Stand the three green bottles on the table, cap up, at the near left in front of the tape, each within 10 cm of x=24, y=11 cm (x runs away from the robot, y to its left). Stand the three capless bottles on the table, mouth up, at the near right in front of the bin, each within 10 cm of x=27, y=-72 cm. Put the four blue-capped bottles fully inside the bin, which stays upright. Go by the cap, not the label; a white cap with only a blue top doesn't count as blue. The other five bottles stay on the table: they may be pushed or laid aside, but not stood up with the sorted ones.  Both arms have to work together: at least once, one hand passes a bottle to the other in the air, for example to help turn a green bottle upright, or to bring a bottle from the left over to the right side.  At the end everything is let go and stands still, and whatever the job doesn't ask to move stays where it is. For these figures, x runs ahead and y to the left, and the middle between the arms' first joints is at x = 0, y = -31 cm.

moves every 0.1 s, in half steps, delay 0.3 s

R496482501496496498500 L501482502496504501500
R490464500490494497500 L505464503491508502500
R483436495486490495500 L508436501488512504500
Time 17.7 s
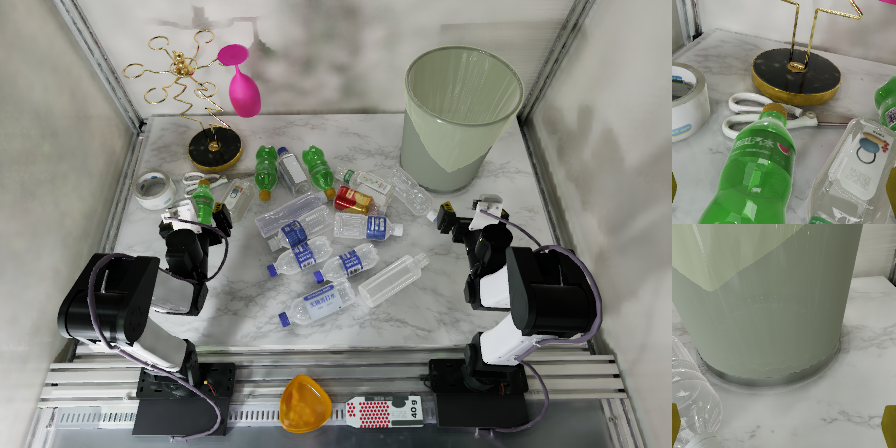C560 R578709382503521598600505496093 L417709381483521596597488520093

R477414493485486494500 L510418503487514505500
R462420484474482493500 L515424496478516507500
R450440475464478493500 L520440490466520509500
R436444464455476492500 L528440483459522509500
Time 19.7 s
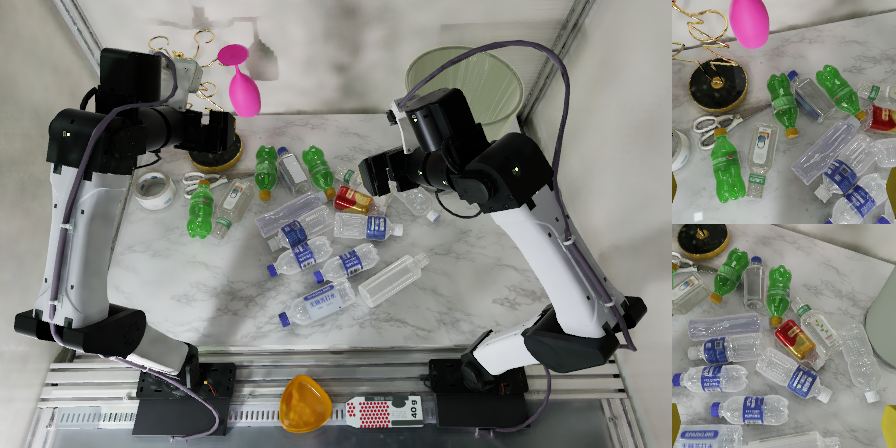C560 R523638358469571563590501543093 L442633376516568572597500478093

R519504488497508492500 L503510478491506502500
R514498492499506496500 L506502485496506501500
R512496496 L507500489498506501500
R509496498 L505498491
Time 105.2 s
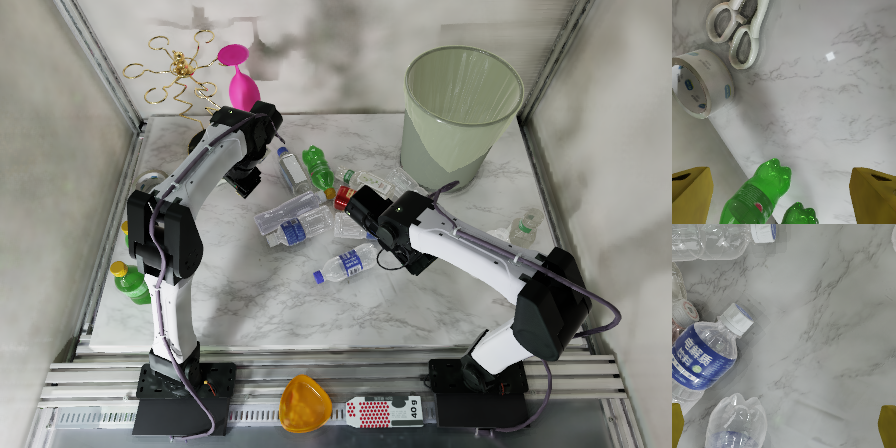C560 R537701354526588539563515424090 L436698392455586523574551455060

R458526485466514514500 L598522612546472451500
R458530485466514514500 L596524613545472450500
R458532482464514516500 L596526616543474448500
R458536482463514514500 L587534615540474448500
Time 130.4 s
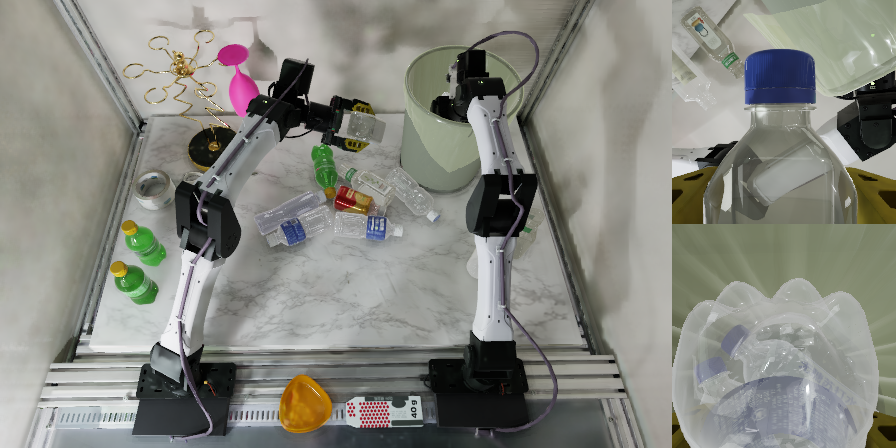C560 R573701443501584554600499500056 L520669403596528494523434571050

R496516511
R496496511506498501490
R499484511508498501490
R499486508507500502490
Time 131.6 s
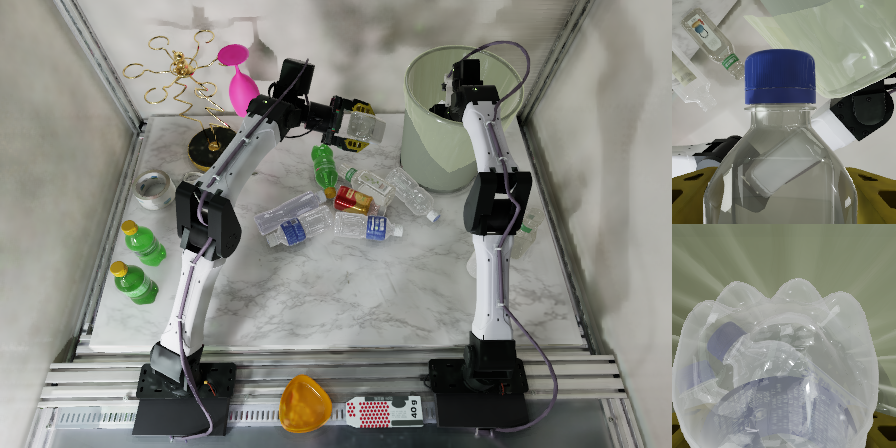C560 R573710445501585552600498501056 L520670403596528494523434571050

R499482498
R499484498
R499490498
R499496498
hold
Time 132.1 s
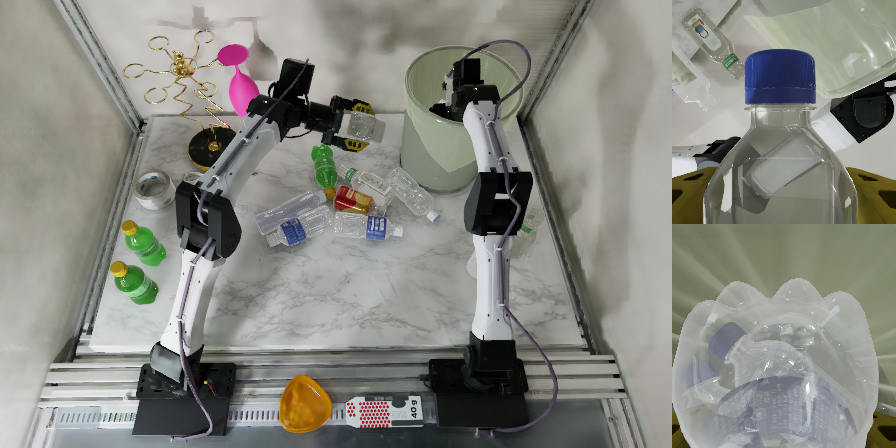C560 R572708444501585553600498501056 L520670403596528494523434571050

hold
hold
hold
R500500497499500498532
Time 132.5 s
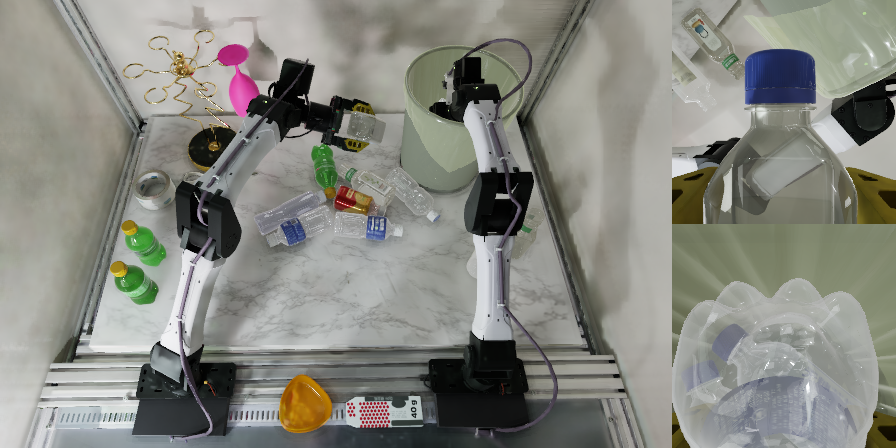C560 R572707444500585553600499501056 L520670403596528494523434571050

R500500497499500498532
R502500499499500498527
hold
hold
hold
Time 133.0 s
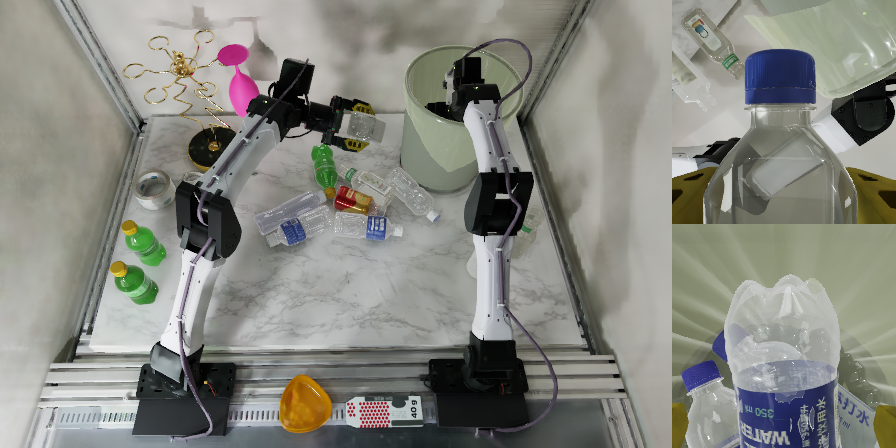C560 R572707444500585553600499501086 L520670403596528494523434571050

hold
hold
R501478504506500501500
R501460507510500500500
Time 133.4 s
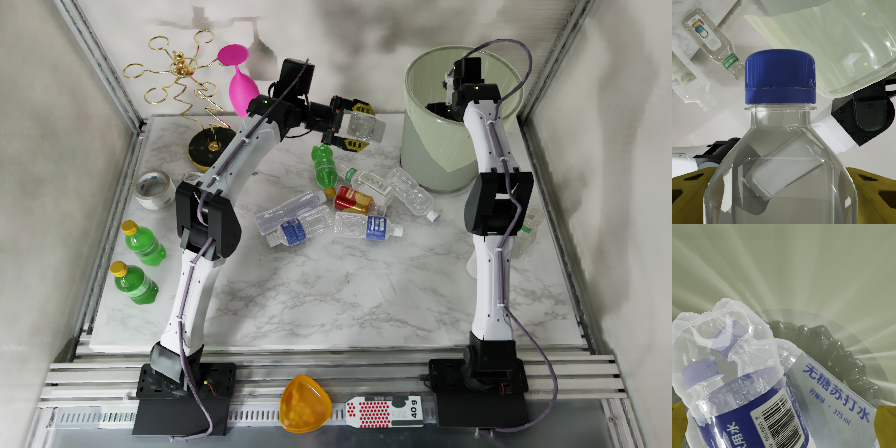C560 R572708444500585552600499501087 L520670403596528494523434571050

R499438508516498500500
R497416512521496501500
R497394512527490502500
R493386513530484502500
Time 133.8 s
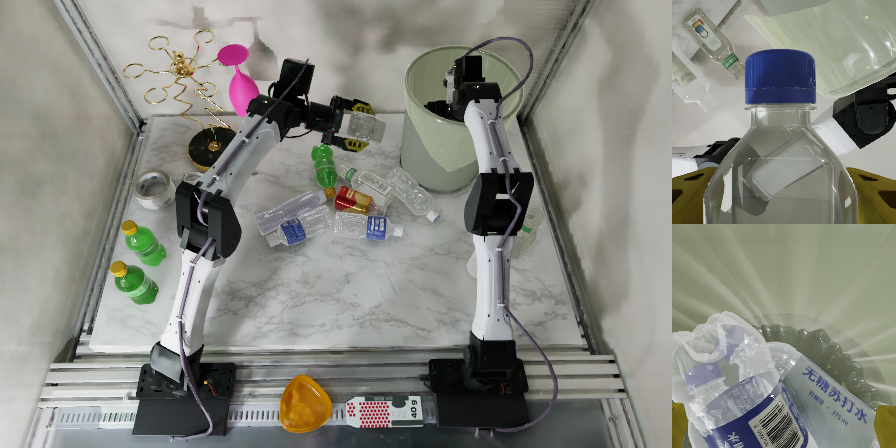C560 R572706444500584554600499501087 L520670403596528494523434571050

R488380507531474504500
R488374504534466504500
R488372497537460504500
R487370493539454505500
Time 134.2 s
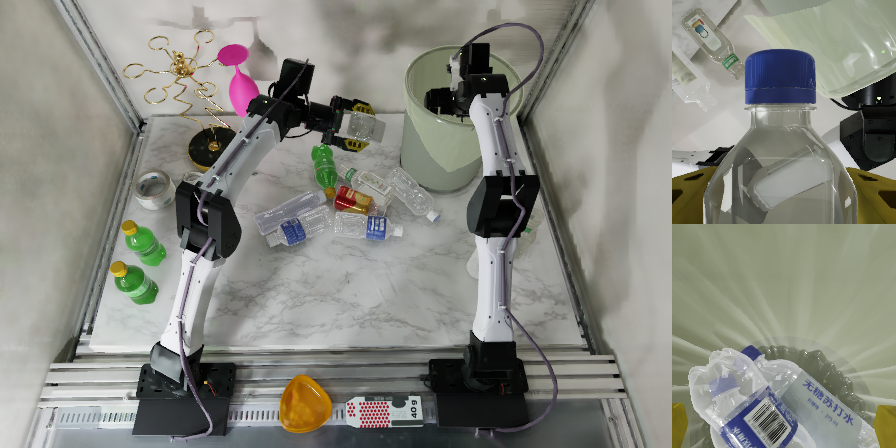C560 R571692445497578562600500505087 L520670403596528494523434571050

R479376486542452505500
R472392481541448504500
R463416473538448503500
R458426472540446502500
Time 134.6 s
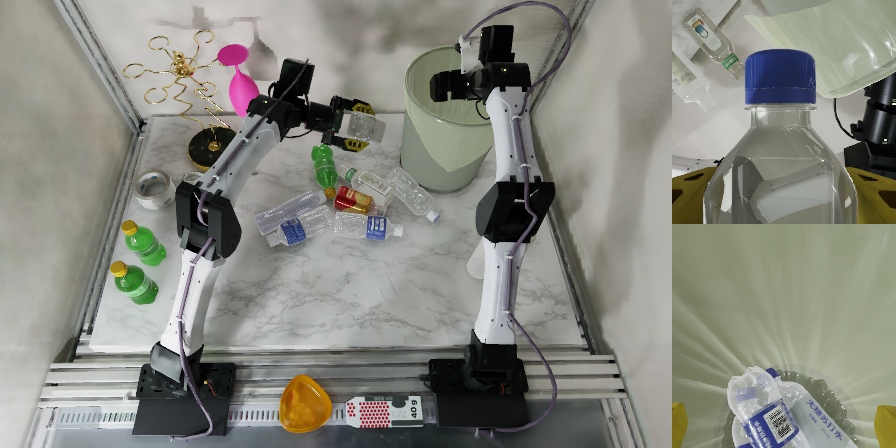C560 R570673443484568572598501521087 L520670403596528494523434571050

R453438463541446501500
R451436460546446500500
R450440453548448500500
R449442451551448500500
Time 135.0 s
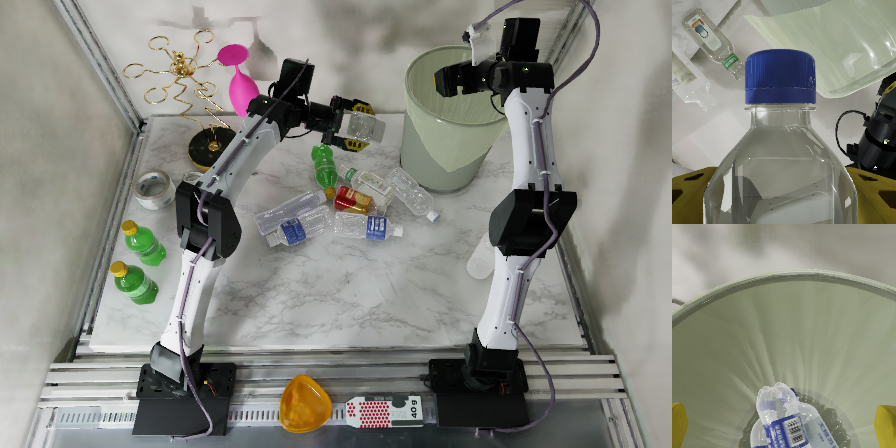C560 R566659436466556576591499542087 L520670403596528494523434571050

R448456447553450499500
R448466444553450499500
R449480441554450498500
R450484440554452498500
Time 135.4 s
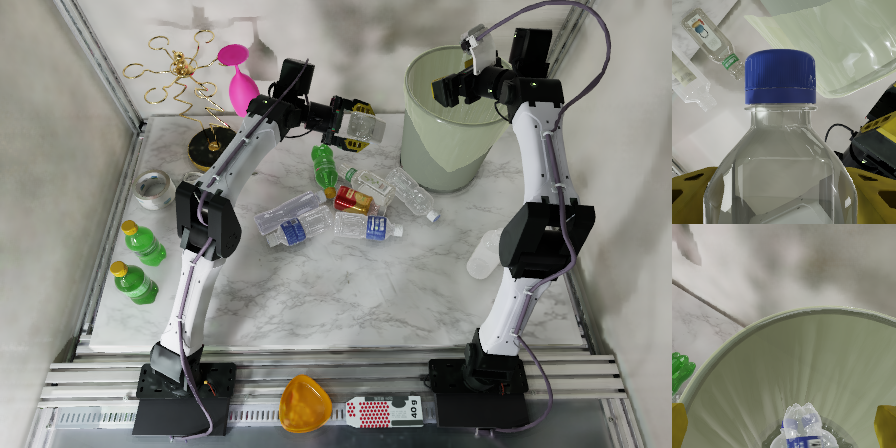C560 R560653428450545574581493558087 L520670403596528494523434571050

R451492437556452500500
R451494434557452498500
R448498431557452498500
R448500427557454498500
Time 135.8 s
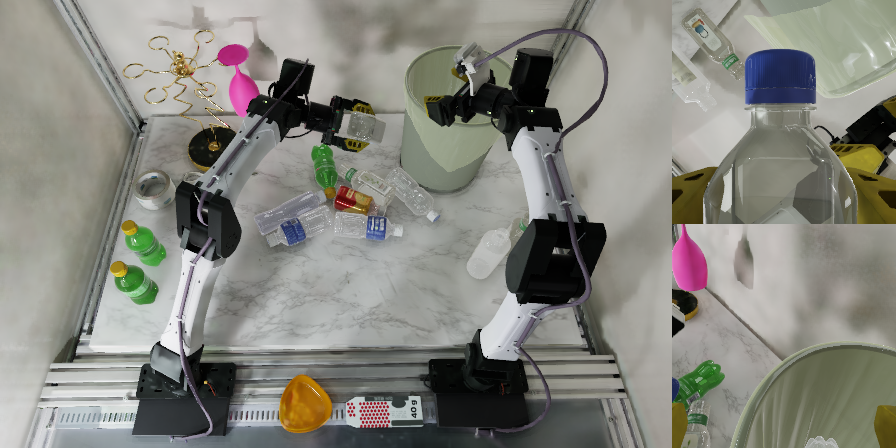C560 R551650416433528568566480573087 L520670403596528494523434571050

R442504423557454498500
R441508422557454498500
R434512422556454500500
R428516422554452498500
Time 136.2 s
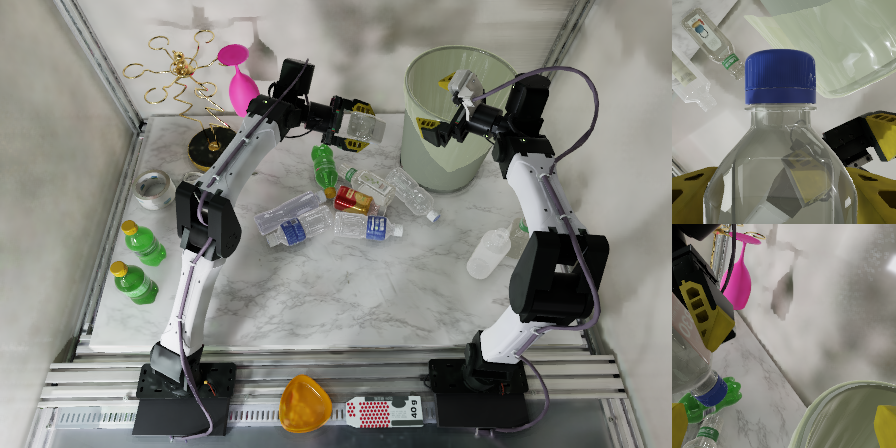C560 R545652405420514558551465578087 L520670403596528494523434571050

R420516431550456499500
R416514439546462500500
R410516464533472500500
R416524487518480501500
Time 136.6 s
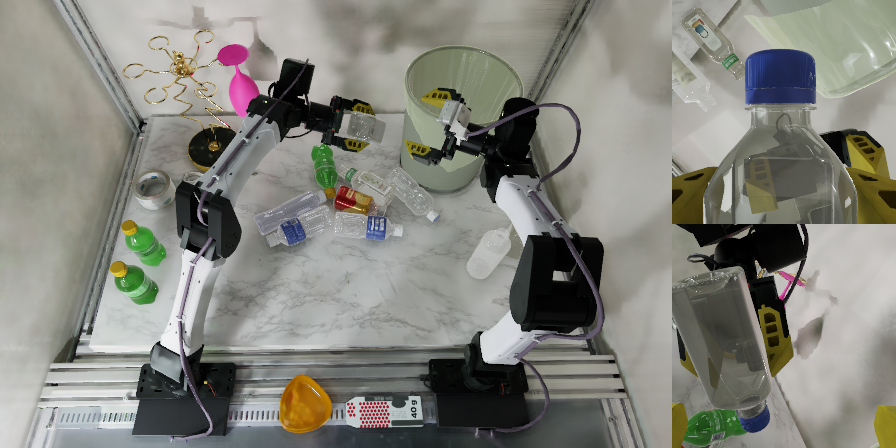C560 R536654395410502543536447577087 L520670403596528494523434571050

R440532504508490501500
R453538524
R460534534
R460528536
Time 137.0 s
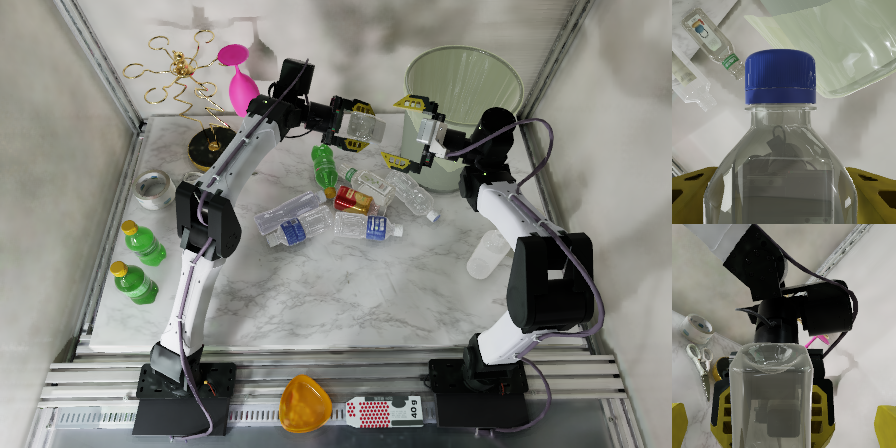C560 R522651387404495527524433571087 L520670403596528494523434571050

R464526536497506500500
R478530533494506499500
R482534535494508499500
R480540533492506499500
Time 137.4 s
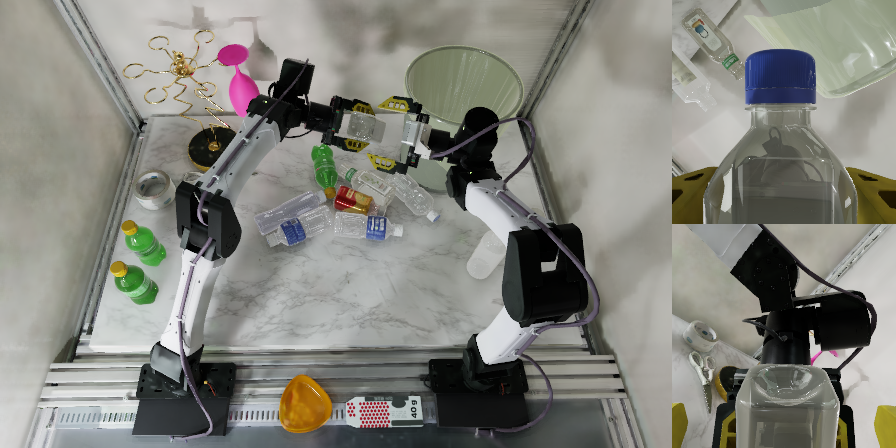C560 R516652388403494525522432570087 L520670403596528494523434571050

R476542534492506499500
R475540533490504497500
R475540533490506497500
R478540530490506497500
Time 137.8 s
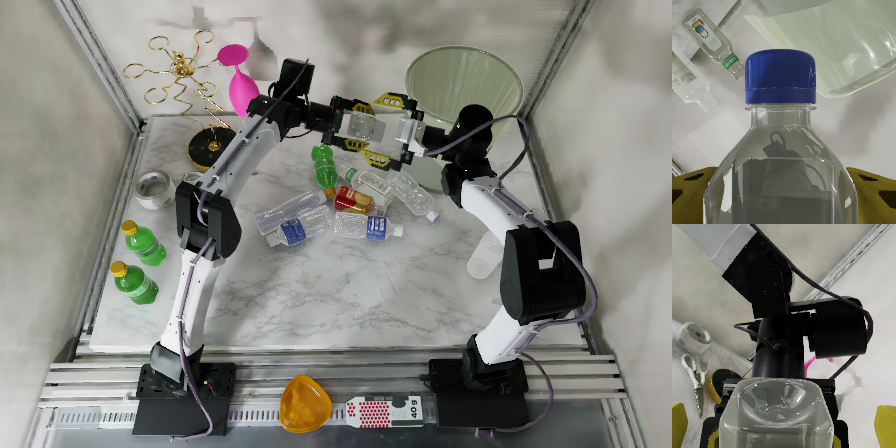C560 R514651389403493525523431569087 L520670403596528494523434571050

R482544529489506499500
R488546530489504499500
R492546529489504499500
R493542526490504497500
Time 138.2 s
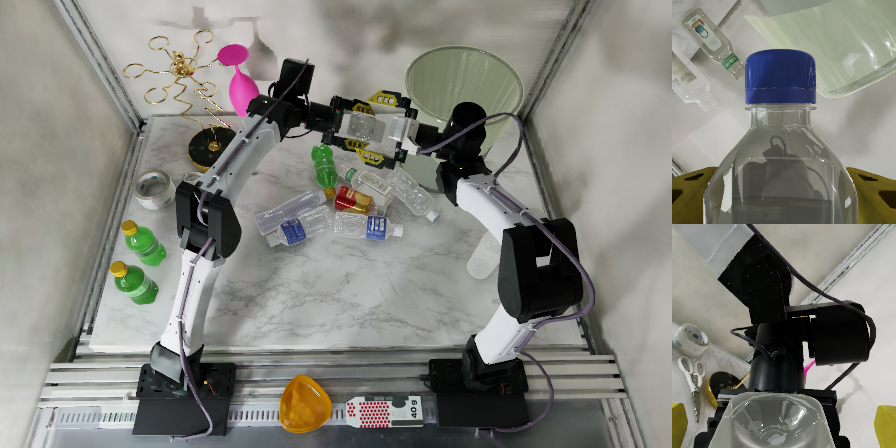C560 R511650390404493525523430568087 L520670403596528494523434571050

R493538523492504499500
R493538523492504499500
R493534521492504499500
R494522512
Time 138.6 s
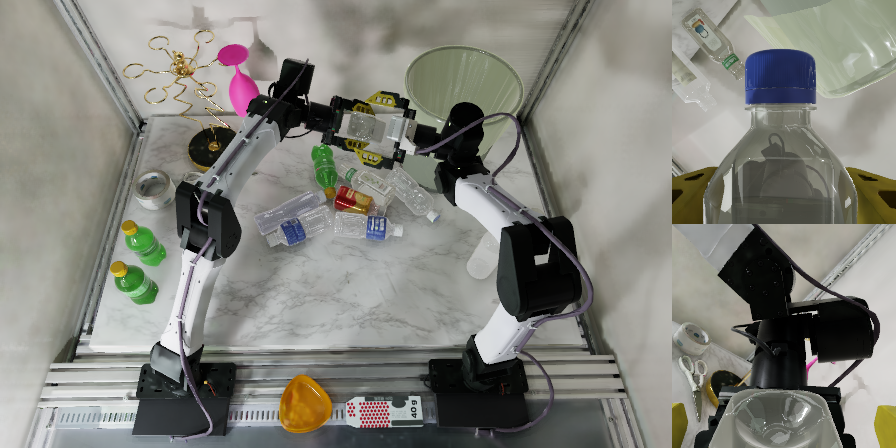C560 R511651390404493526523431569087 L520670403596528494523434571050

R498506504
hold
hold
hold
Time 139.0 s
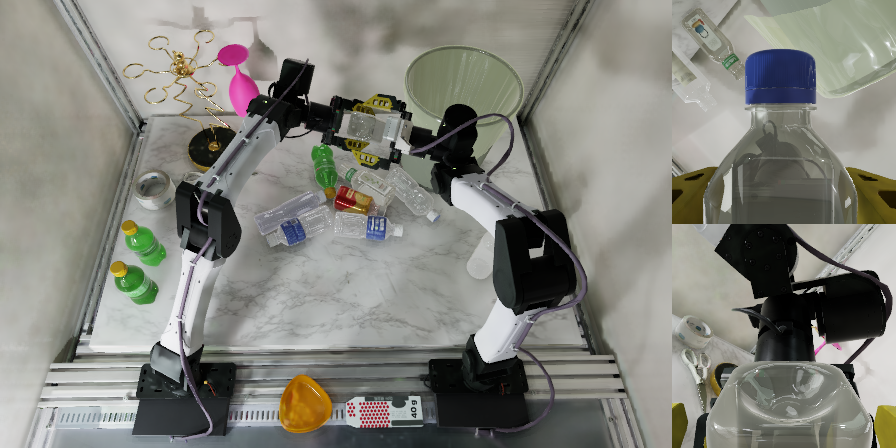C560 R510656393404495528524434571087 L520670403596528494523434571050

R499502498502500499460
R499502498502500499460
R499500498500500500460
R499504496499498498460
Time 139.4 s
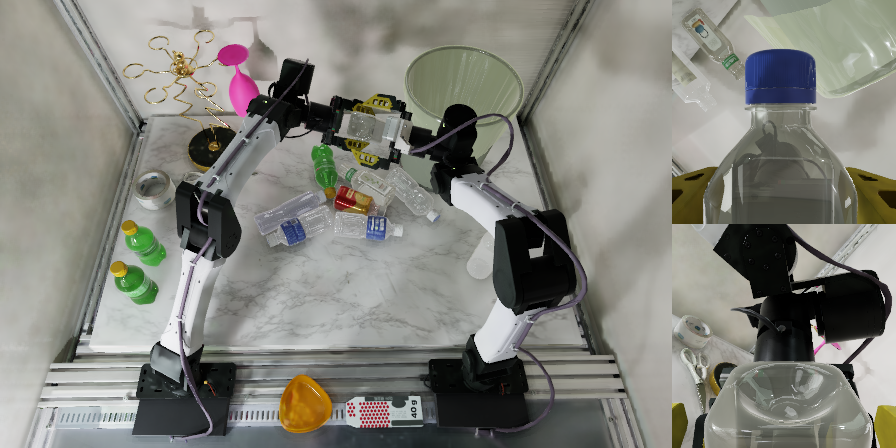C560 R510656393404495528524434571077 L520670403596528494523434571050

R499504496499498498460
R499504496499498498460
R499502496499498498460
R499502496
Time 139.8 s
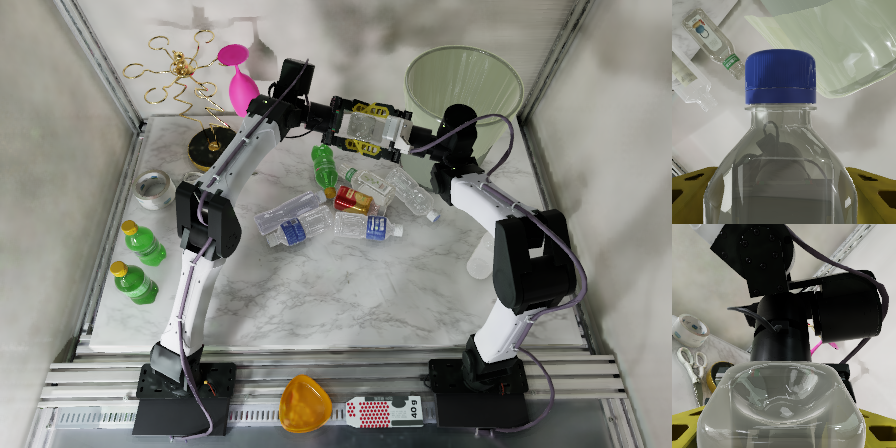C560 R510655394404495529525433570050 L520670403596528494523434571050

R499502496
R499502496
R500502497
hold
L500498500500500500529
L500500500500500500529
L502500499500500500525
R500492497 L502500499
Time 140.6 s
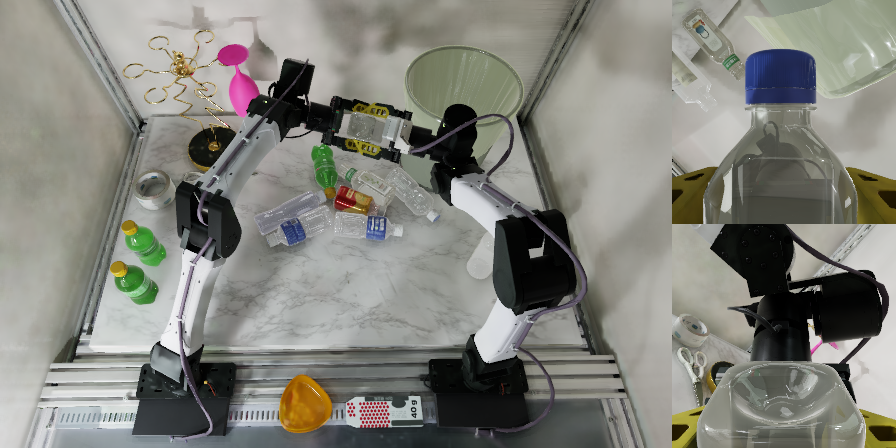C560 R510656394404495529525433570050 L520670403596528494523434571051

R500488497
R500488497
R500488497
R500488497
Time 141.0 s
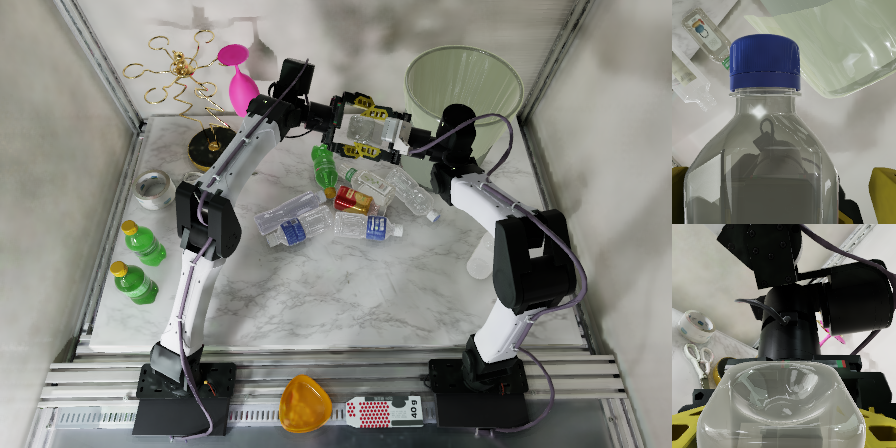C560 R510657394404497528523434572050 L520670403596528495523434572077

R500488497
R502490499
R502492499
R502494499
R513476500492510499490 L477496503
R526458500483522495490 L455494507
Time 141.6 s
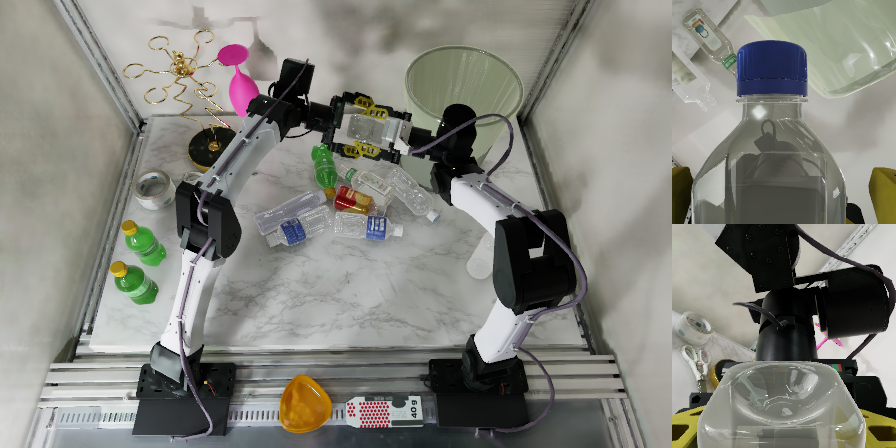C560 R510656394404496528524434571049 L520670403596528495523434572077

R534432511478530494490 L442492507
R539414528478538492490 L428488506
R539422540478540492490 L430482502
R541446552473542488490 L436476489497504500500
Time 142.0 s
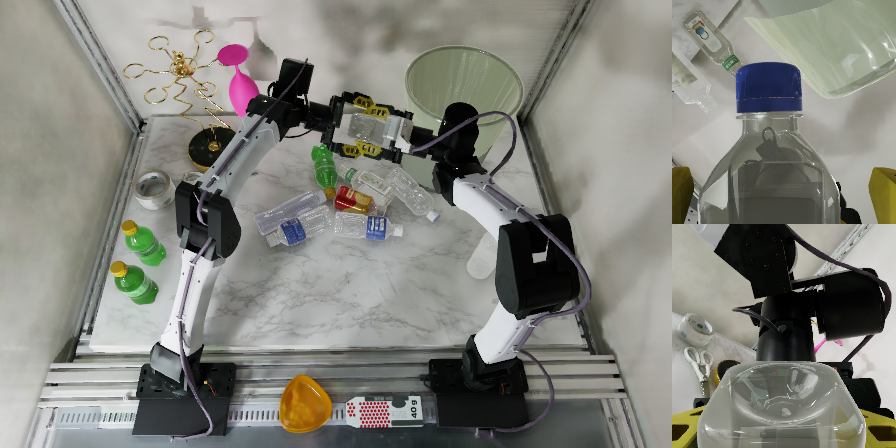C560 R511653392405498530525436573049 L519670404596528495523433571078

R544462557469542486490 L441474480497504502500
R546466558469542486490 L446480476495504504500
R555474566470542485490 L435470469496500508500
R562492576468542485490 L424462465497496512500
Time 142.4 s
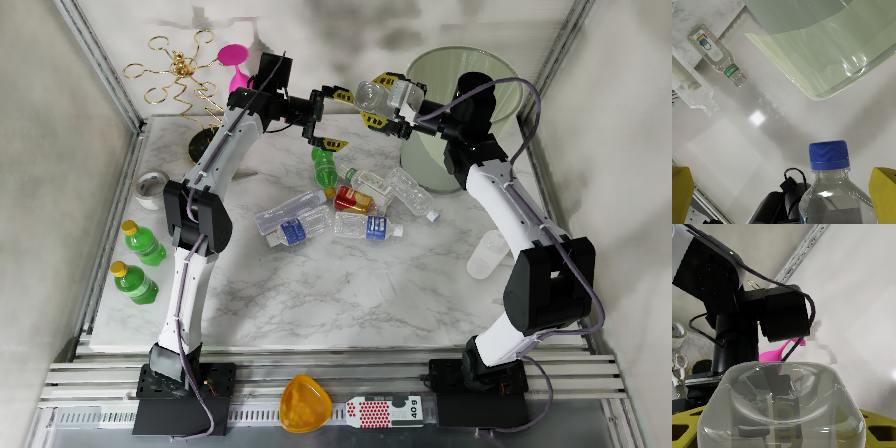C560 R513636395410500543534439572049 L509669407596529498522433571078

R572518591464542483490 L417456456498492517500
R578540599461544482490 L414442448502490522500
R582560598461542482490 L413434441504488525500
R583568593464540483490 L415442437502486529500
